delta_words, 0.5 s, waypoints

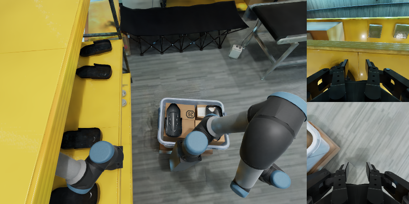R 616 1073 69, 20 97 17, 65 0 -76, 34. L -788 943 345, 33 93 -15, -4 17 98, 34. Camera 1044, -2 88 48, 100 2 0

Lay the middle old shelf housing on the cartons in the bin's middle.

R left 1 down 1 near 1 tipaway 0 open 1 L right 82 up 3 away 254 tipaway 5 cw 3 tipleft 4 open 1
